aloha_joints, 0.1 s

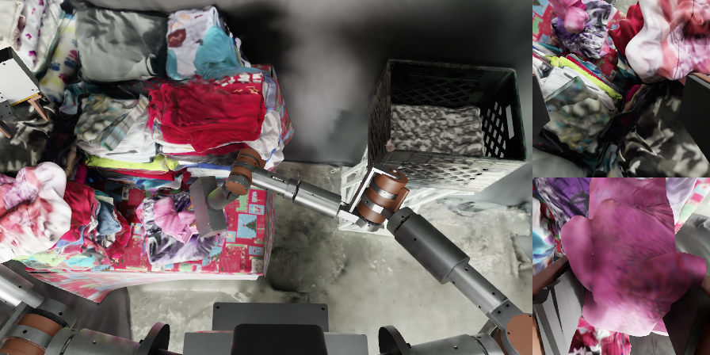R joints -22 111 28 -46 62 69 143, 341 225 208, -3 50 -86, -96 -25 -12, 37. L joints -61 41 51 -68 -136 113 128, 451 533 551, -22 -13 -97, -50 87 0, 71. Camera 54 13 1268, 36 1 -93, 1 -100 0
[-1.059, 0.718, 0.897, -1.184, -2.379, 1.969, 2.232, 0.99, -0.385, 1.936, 0.489, -0.811, 1.087, 1.210, 2.493, 0.51]

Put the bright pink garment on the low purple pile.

[-1.059, 0.718, 0.897, -1.184, -2.379, 1.969, 2.232, 1.00, -0.387, 1.939, 0.489, -0.802, 1.089, 1.208, 2.484, 0.00]
